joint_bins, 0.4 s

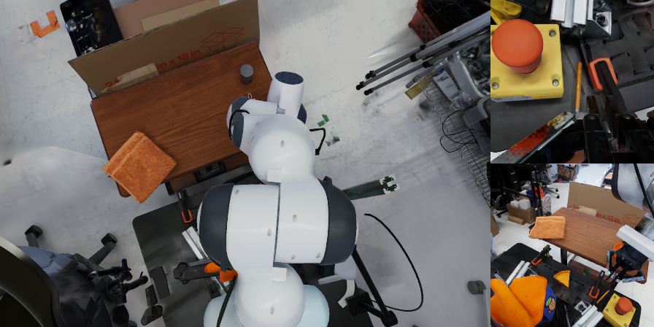R joints -12 20 -13 -135 6 124 -19, 325 -152 50, -45 23 -86, 22 96 15, 13. Camera 186 -17 1154, 16 -6 -99, -33 -94 0

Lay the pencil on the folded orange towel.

127 132 128 127 129 133 126 37
